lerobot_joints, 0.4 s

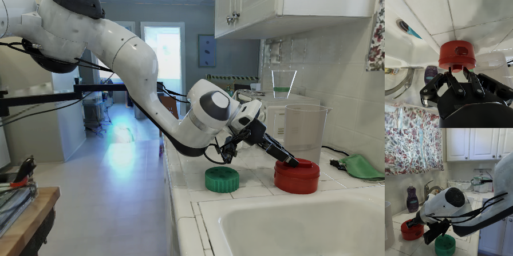R joints 66 77 -55 -96 2 183 73, 767 212 75, 76 -29 -58, 33 94 -4, 43. Camera 366 -397 352, 18 95 -26, 98 -19 -1
{"j1.pos": 65.8, "j2.pos": 77.0, "j3.pos": -55.3, "j4.pos": -96.1, "j5.pos": 2.0, "j6.pos": 182.6, "j7.pos": 72.8, "grip.pos": 48}

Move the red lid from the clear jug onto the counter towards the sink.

{"j1.pos": 64.7, "j2.pos": 79.4, "j3.pos": -56.2, "j4.pos": -93.5, "j5.pos": 3.9, "j6.pos": 183.1, "j7.pos": 74.3, "grip.pos": 59}
